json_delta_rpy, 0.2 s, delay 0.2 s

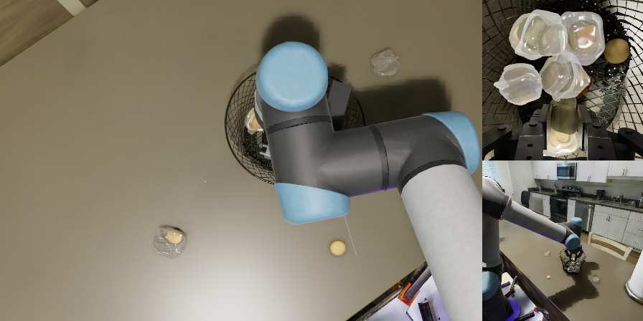R 524 -88 52, 0 0 -100, -63 78 0, 23. Camera 412 60 1004, 10 -7 -99, -57 -82 0

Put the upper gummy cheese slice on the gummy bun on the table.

{}
